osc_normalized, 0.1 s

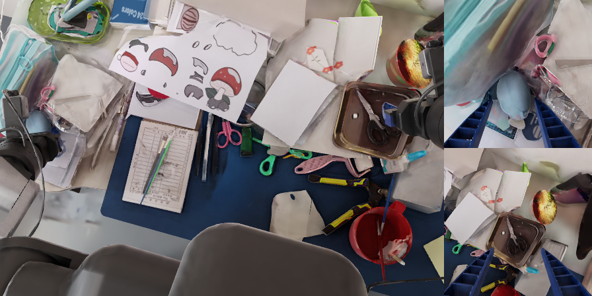R 437 -231 229, 38 17 -91, 42 -91 0, 73. L 240 450 23, 45 21 -87, 41 -91 -1, 62. Camera 118 18 1152, 17 5 -98, 26 -96 0

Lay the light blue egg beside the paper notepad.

[0.000, 0.000, 0.000, 0.000, 0.000, 0.000, -0.43, 0.003, 0.001, 0.003, 0.000, 0.000, 0.000, -0.22]
